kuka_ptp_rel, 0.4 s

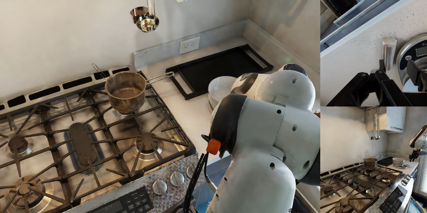R joints -32 39 4 -98 12 157 -31, 667 -350 106, 34 -6 -94, 15 99 0, 40. Camera -48 67 955, 67 -1 -74, -2 -100 0

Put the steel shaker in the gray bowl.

PTP_REL {A1 0.10, A2 0.09, A3 -0.11, A4 0.06, A5 0.13, A6 0.01, A7 -0.11}
GRIP(40.7)
